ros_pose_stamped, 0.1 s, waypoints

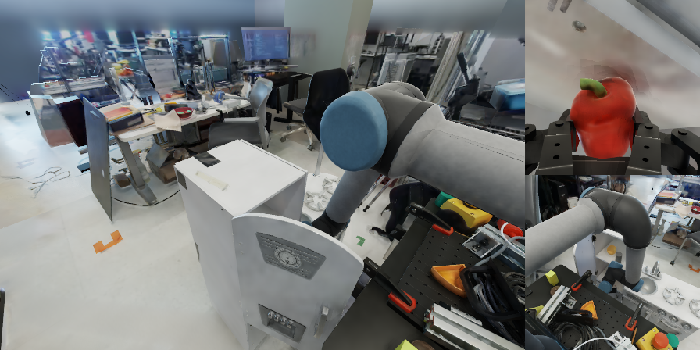R 629 162 38, 75 26 -61, -48 84 -23, 34. Camera 311 462 783, 59 -57 -57, -70 -72 0
pose: {position: {x: 0.6290, y: 0.1620, z: 0.0380}, orientation: {x: -0.278, y: 0.853, z: 0.010, w: 0.442}}
gripper: {position: 0.0344}

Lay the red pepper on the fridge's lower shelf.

pose: {position: {x: 0.6259, y: 0.1625, z: 0.0419}, orientation: {x: -0.281, y: 0.854, z: 0.012, w: 0.438}}
gripper: {position: 0.0724}
